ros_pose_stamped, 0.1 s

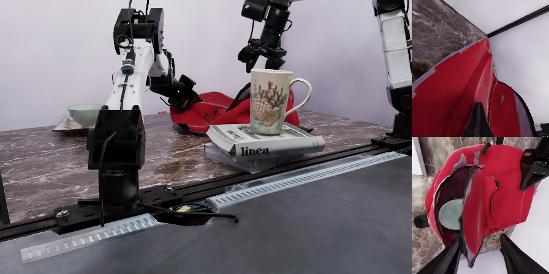R 326 -143 178, 34 11 -94, 90 26 35, 63. L 494 -32 87, 26 -90 -36, -26 -43 87, 0. Camera -552 563 269, 83 -49 -25, -51 -86 -1
right_pose: {position: {x: 0.3265, y: -0.1429, z: 0.1777}, orientation: {x: 0.590, y: 0.787, z: 0.146, w: 0.104}}
right_gripper: {position: 0.0633}
left_pose: {position: {x: 0.4936, y: -0.0317, z: 0.0866}, orientation: {x: 0.824, y: -0.041, z: 0.182, w: 0.534}}
left_gripper: {position: 0.0000}

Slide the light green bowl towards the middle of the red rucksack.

right_pose: {position: {x: 0.3403, y: -0.1447, z: 0.1929}, orientation: {x: 0.590, y: 0.782, z: 0.162, w: 0.117}}
right_gripper: {position: 0.0639}
left_pose: {position: {x: 0.4924, y: -0.0322, z: 0.0889}, orientation: {x: 0.823, y: -0.044, z: 0.181, w: 0.537}}
